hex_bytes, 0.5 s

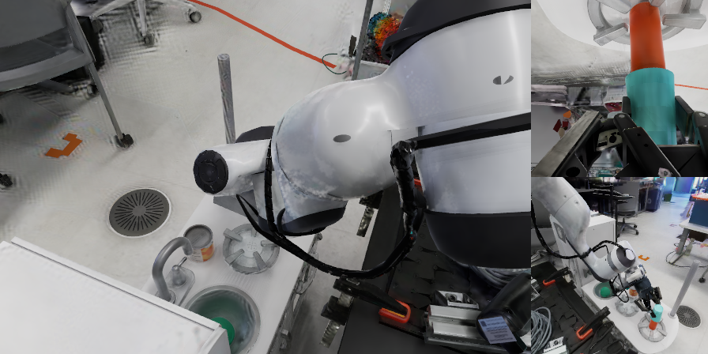R 30 683 649, 34 65 68, -90 0 44, 43. Camera 813, 0 75 66, 100 0 0

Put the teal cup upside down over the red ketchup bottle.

934805902800800800F52
